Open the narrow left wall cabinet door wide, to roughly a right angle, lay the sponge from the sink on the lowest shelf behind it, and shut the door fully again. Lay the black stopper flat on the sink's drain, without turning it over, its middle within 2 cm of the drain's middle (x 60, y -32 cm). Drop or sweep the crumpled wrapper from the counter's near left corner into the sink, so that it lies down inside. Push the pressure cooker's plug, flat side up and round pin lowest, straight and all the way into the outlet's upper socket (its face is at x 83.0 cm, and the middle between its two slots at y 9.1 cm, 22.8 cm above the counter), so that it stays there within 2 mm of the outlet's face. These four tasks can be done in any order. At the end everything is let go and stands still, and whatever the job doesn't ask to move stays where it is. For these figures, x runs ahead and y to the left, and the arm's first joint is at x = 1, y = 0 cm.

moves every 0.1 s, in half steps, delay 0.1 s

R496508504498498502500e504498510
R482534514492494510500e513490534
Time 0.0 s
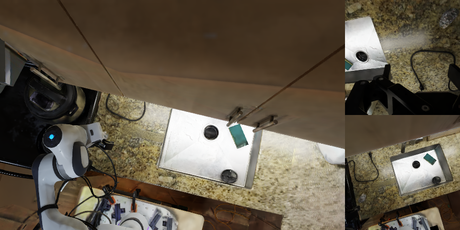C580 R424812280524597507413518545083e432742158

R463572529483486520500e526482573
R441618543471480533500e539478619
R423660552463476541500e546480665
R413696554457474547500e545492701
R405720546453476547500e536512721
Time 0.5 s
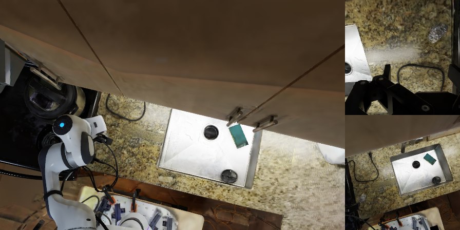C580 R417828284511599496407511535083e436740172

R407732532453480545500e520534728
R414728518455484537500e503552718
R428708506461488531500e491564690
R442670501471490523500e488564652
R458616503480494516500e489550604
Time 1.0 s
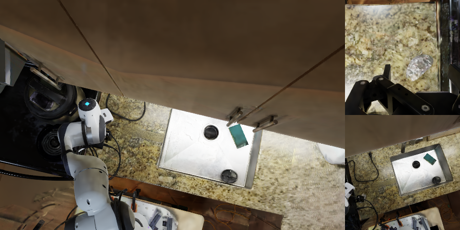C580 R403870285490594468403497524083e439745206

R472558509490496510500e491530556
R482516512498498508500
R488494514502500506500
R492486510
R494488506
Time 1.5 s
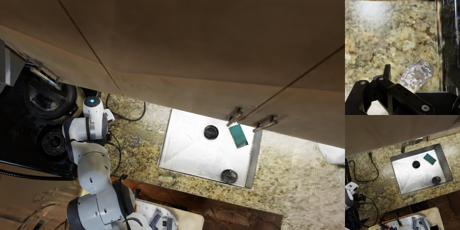C580 R399883285486591461403495522083e438751219

R496490504
R498492502
R500494500
R500494498
R500496498
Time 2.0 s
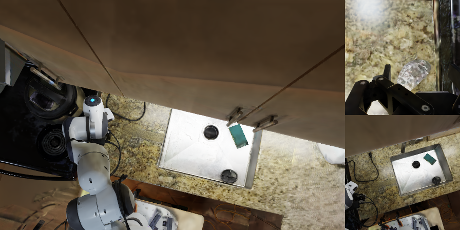C580 R398882286485591462403493522083e438751219

R500498496
R502500496
R502502494
R502502494
R502502494
R502500496
hold
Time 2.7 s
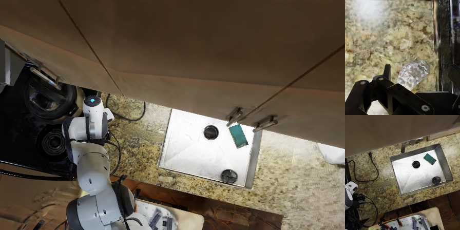C580 R398881285485591462403493522083e438750218

hold
hold
R498506494500500500460
R496514488500500500460
R492526480500500500460
R487534476502500500460
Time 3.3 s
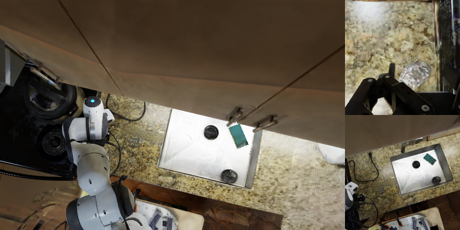C580 R398882284485591461403493522066e438750218

R483542476502500500464
R481546476502500500473
R484552484502500500483
R486558492502500502493
R488562500
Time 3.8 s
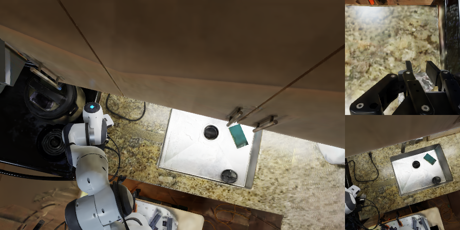C580 R397888279486591461403494522024e437751218

R488566504
R487554520502510502500
R485542532502518502500
R483526542502534500500
R481516550500546500500
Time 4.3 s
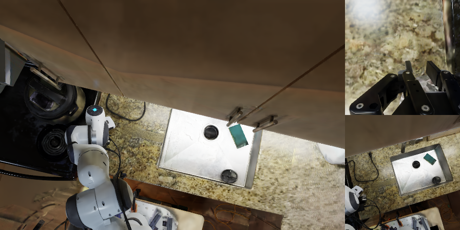C580 R396896279483591462404493526024e436753222

R483510556500554500500
R483510558500558500500
R487510558500560498500
R489512558498560498500
R493512556498560498500
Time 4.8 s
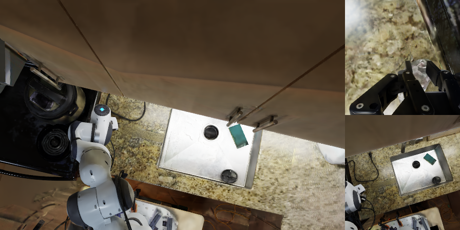C580 R394896286472591470417492555024e437754223

R497514556498560498500
R501514554498560498500
R505514552498560498500
R509514548498560500500
R513514546498560500500
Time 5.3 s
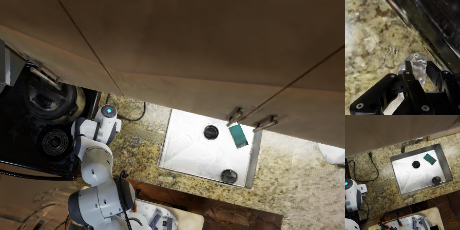C580 R394895295463591482441492581024e438754223

R517514544498560500500
R519512542498560498500
R521512537498560498500
R523510535496560498500
R525508531496560500500
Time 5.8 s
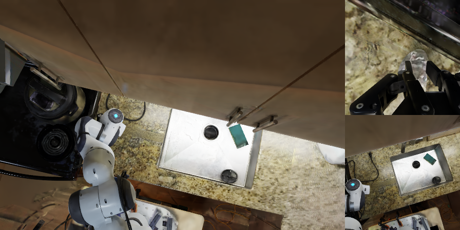C580 R398896303459591497474492596024e438754224

R527506531496560500500
R529506529498560500500
R533504525498560500500
R540504517498556498500
R548502509496550498500
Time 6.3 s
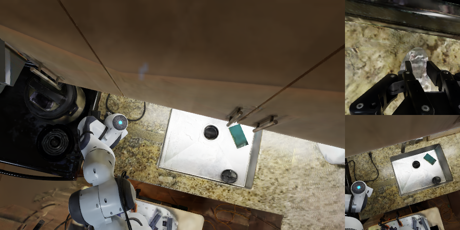C580 R404897308460591511510492599024e438754223

R564502494496536496500
R580502482494522496500
R579502478494512496500
R585502474494508494500
R585504468494502494500
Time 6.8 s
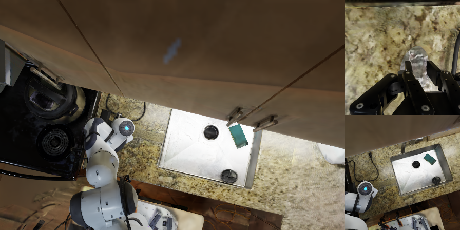C580 R417897308465592517528492596024e440752221

R577504468494498494500
R579504466492496496500
R581504464492496496500
R575504466492494496500
R579504464492494496500
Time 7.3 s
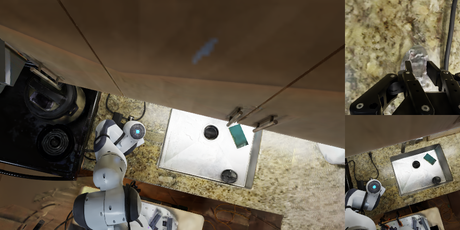C580 R433897304470594517530493595024e444750219

R581504464492494496500
R575504466492494496500
R579504464492494496500
R581504464492494496500
R575504466492494496500
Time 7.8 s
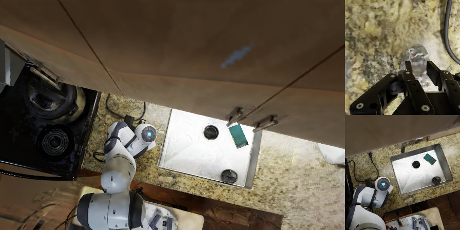C580 R449897299474595515530494595024e447749216

R579504466492494496500
R583506466490494496500
R577506468492494496500
R581506468492496496500
R583506466492496496500
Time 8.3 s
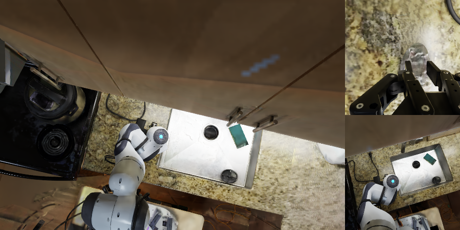C580 R464897294477597512530495595024e451748215

R577506468492494496500
R581506466490494496500
R585506466490494496500
R579506470492494496500
R583504474492494494500
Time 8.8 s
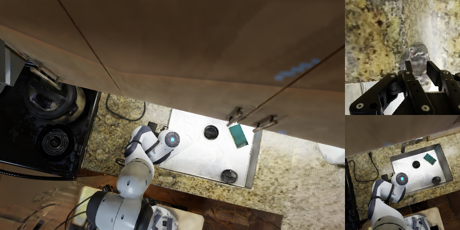C580 R479897289480598510530497595024e454748214

R587502476492492494500
R580500480492492494500
R544470499498478490520
R510440516502464486520
R473412531506452482517
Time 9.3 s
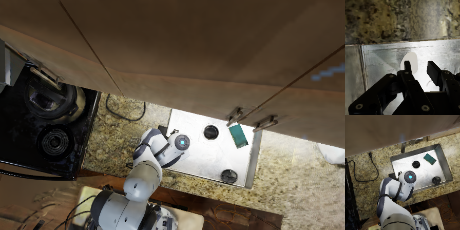C580 R493896284486599507526496597031e457747212

R451392537510448482508
R439384534509448480500
R437384526509448480500
R454418511506464486500
R474452501502480492500
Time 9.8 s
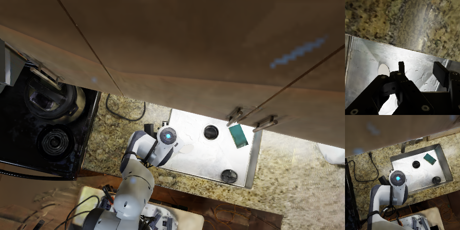C580 R485877292495599512493488599044e453742200

R492482492498492494500
R500500492494496496500
R502504496494498496500
R504504498494498496500
R504502500
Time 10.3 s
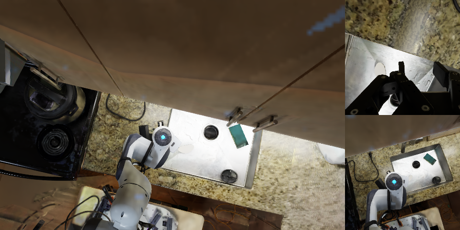C580 R482873292496599513487486598044e452741194

R504502504
R504500506
R504500506
R506500506
R504502504
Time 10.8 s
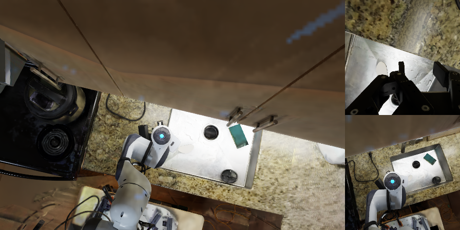C580 R482873292497599512486488598044e452741194

R502502504
R500502502
hold
hold
hold
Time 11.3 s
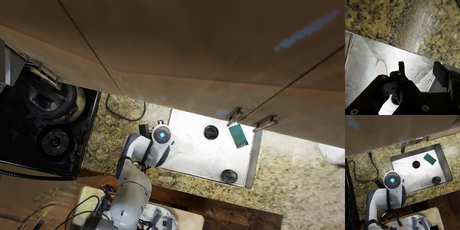C580 R483873292497599511487489598044e452741196

hold
R500500510502496498500e500502506
R505500542506482492500e501506526
R508502590512462484500e499516558
R508508644517440476500e500530596
R501518694523420467500e499548630
R482532731525404461500e496568656
R460548751527394457500e492586670
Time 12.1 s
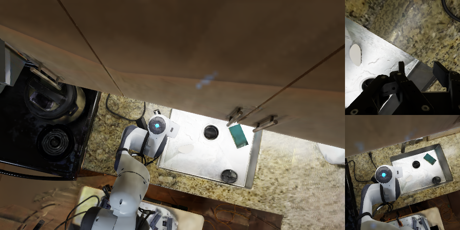C580 R482871311504598519458484589044e451745205

R438560758527388455500e488604672
R422568748527390455500e486616664
R414568726527398457500e484620646
R413562694527410461500e483614622
R426550656523426467500e482600594
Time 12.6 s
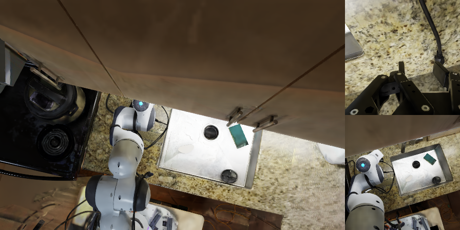C580 R468881352508592539410490542044e450760231

R449534611519446476500e486574566
R474516571514466482500e491546538
R491502542510480488500
R499494524508488492500
R500492516508490494500
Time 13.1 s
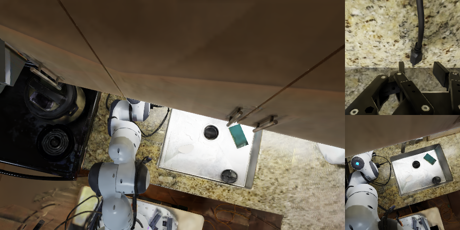C580 R460887367507588547402498518044e448771242

R500494510506492496500
R500496508506492496500
R500498506506494496500
hold
hold
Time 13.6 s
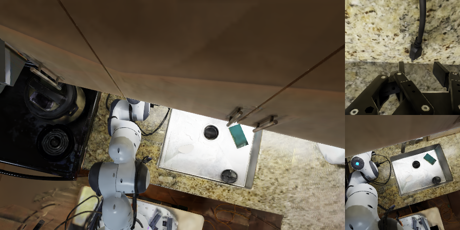C580 R460886369507587549401500514044e448772242

hold
R500500496
R500498496
R500498496
R500498496
R500498496
R500498496
R498498496
R498498496
